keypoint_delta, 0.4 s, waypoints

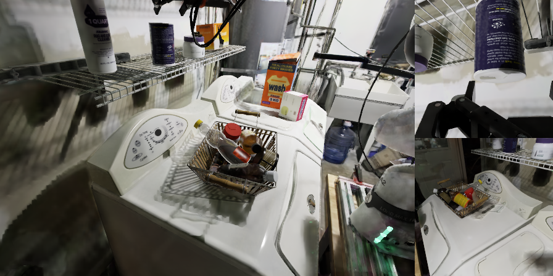R -124 -8 748, -50 63 59, -76 1 -65, 88. Camera 467, 3 51 86, 100 -6 0

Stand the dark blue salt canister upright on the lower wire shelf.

R501499503502499502496500496
